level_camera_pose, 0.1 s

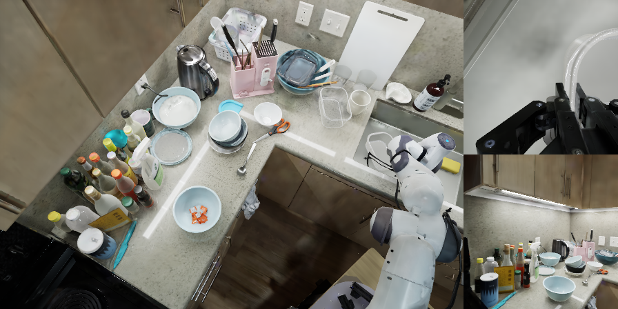R 760 1252 590, -4 99 16, -19 -16 97, 13. Camera 1331, 0 89 46, 100 0 0
R690813397496599516481484597013

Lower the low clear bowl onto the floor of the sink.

R689817399496599516481483597000
